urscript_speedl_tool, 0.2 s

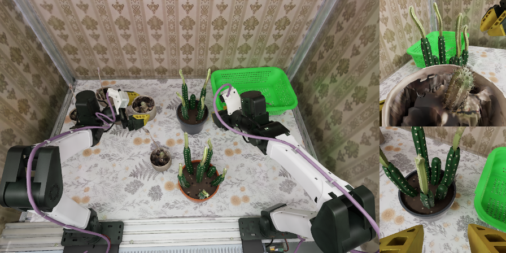R 123 619 458, -43 55 71, 85 -2 53, 39. L -159 616 472, 91 10 39, 39 1 -92, 84. Camera 840, 1 84 54, 100 -2 0

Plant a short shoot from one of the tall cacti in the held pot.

speedl(in_tool([-0.002, -0.025, -0.013, 0.04, 0.03, 0.09]), a=5) # right
rq_move(144) # right
speedl(in_tool([0.000, 0.000, 0.000, 0.00, 0.00, 0.00]), a=5) # left
rq_move(56) # left
